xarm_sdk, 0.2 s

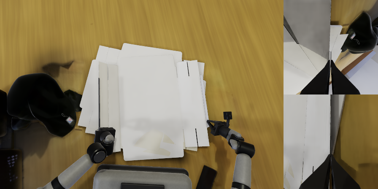R 456 -384 54, 49 45 -75, 10 -88 -47, 2. L 390 241 117, 35 55 -75, -11 82 56, 2. Camera 417 14 970, 20 1 -98, 4 -100 0
right.set_servo_cartesian([456.0, -383.5, 53.7, -147.9, -28.3, -10.1])
right.set_gripper_position(18)
left.set_servo_cartesian([389.7, 240.6, 116.6, 143.6, 20.5, 172.9])
left.set_gripper_position(21)

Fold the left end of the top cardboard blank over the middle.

right.set_servo_cartesian([456.0, -381.5, 52.6, -147.9, -28.2, -10.1])
right.set_gripper_position(0)
left.set_servo_cartesian([388.6, 237.7, 116.5, 143.8, 20.2, 172.8])
left.set_gripper_position(0)
